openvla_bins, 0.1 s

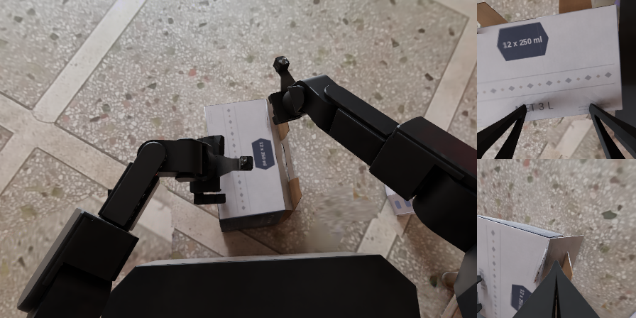R 93 -114 846, -33 12 94, 89 -29 35, 0. L -42 35 793, 32 20 93, 3 98 -22, 98. Camera 950, 4 -24 -97

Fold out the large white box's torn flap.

128 129 128 127 129 127 0 128 128 128 128 128 128 255
